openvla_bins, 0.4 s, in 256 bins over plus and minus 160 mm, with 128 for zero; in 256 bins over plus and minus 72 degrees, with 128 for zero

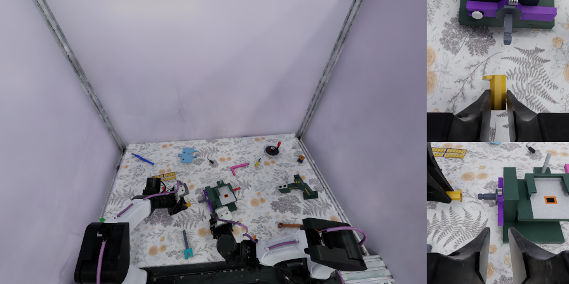R 5 299 758, -35 -57 74, 93 -28 23, 24. L -130 292 861, 78 16 61, 38 65 -66, 18. Camera 879, -2 -70 -72

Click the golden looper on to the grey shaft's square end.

128 128 128 128 128 128 69 129 128 129 128 128 128 0
